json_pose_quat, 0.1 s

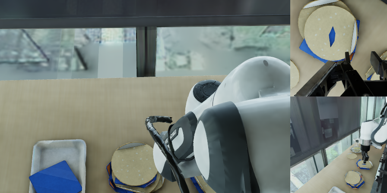R 487 56 99, -1 -1 -100, -54 84 0, 40. Camera -10 190 1211, 53 0 -85, -1 -100 0
{"arm": {"position": [0.487, 0.056, 0.099], "rotation": [0.004, 0.281, -0.960, 0.004], "gripper": 0.040}}

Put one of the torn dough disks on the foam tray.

{"arm": {"position": [0.481, 0.041, 0.107], "rotation": [0.002, 0.269, -0.963, -0.002]}}
